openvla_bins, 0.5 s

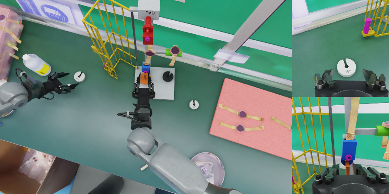R -7 -95 879, 2 -83 56, 100 2 0, 33. L -359 -88 1002, 50 -32 80, 71 69 -17, 74. Camera 997, 0 -24 -97

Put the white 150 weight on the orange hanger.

128 148 114 128 128 128 97 135 122 142 128 127 128 211
